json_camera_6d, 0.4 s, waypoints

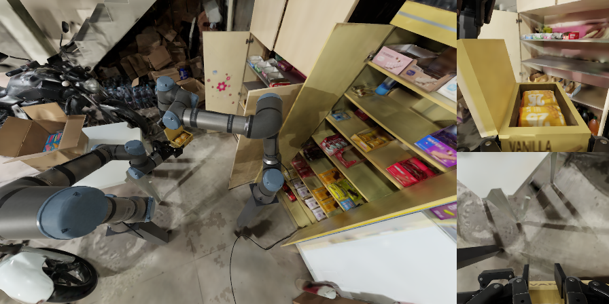R -377 -155 938, -31 50 81, 49 -64 59, 35. L -318 -58 985, 47 -52 72, 86 45 -23, 79. Camera 1188, 10 -59 -80
{"right": {"position": [-0.377, -0.155, 0.938], "rotation": [-0.814, -0.579, 0.045, 0.491, -0.645, 0.586], "gripper": 0.035}, "left": {"position": [-0.318, -0.058, 0.985], "rotation": [0.202, -0.725, -0.658, 0.861, 0.452, -0.233], "gripper": 0.079}}

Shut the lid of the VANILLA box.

{"right": {"position": [-0.351, -0.145, 0.925], "rotation": [-0.812, -0.582, 0.044, 0.494, -0.644, 0.584], "gripper": 0.035}, "left": {"position": [-0.318, -0.058, 0.985], "rotation": [0.204, -0.725, -0.658, 0.864, 0.450, -0.228], "gripper": 0.061}}
